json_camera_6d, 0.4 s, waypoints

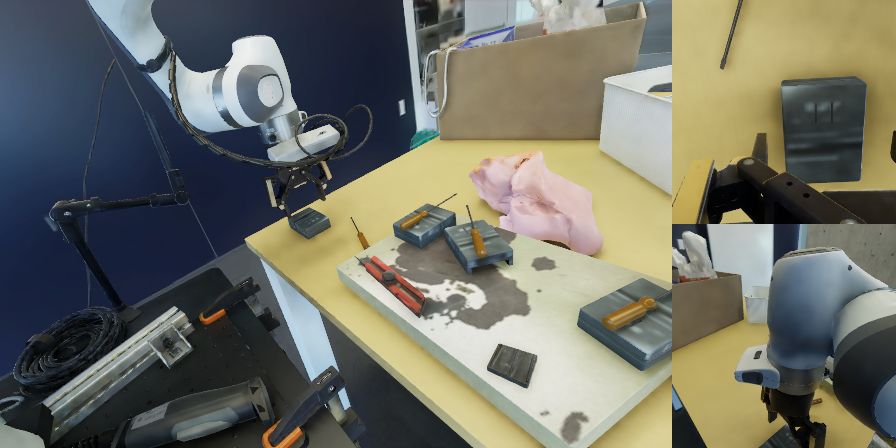R -67 -34 743, 24 83 50, -82 45 -35, 87. Camera 377, -22 -84 -49
{"arm": {"position": [-0.067, -0.034, 0.743], "rotation": [0.520, 0.327, -0.789, -0.819, 0.453, -0.352], "gripper": 0.087}}

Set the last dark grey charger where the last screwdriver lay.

{"arm": {"position": [-0.071, -0.026, 0.758], "rotation": [0.558, 0.300, -0.773, -0.798, 0.448, -0.403], "gripper": 0.087}}
